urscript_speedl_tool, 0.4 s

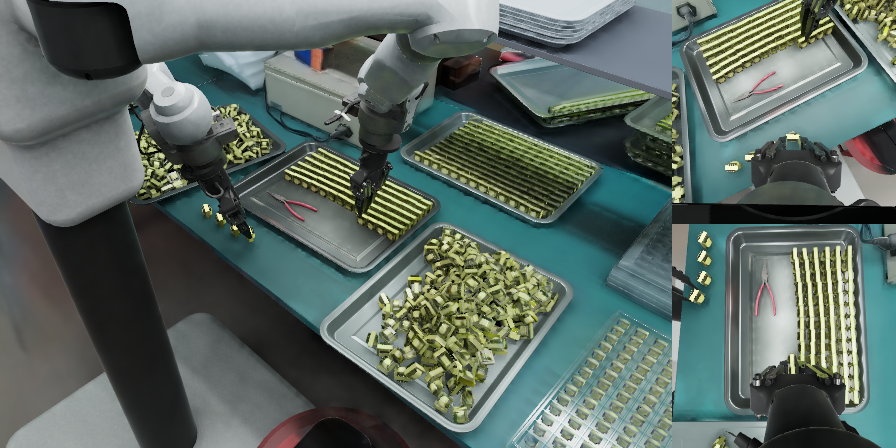R 54 725 884, -11 99 9, 65 0 76, 17. L -176 730 826, 28 95 11, 36 0 -93, 24. Camera 764, 0 65 76, 100 0 0

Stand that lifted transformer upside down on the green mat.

speedl(in_tool([-0.004, 0.003, 0.009, 0.00, 0.00, 0.00]), a=5) # right
rq_move(205) # right
speedl(in_tool([-0.006, 0.000, 0.018, 0.00, 0.00, 0.00]), a=5) # left
rq_move(200) # left
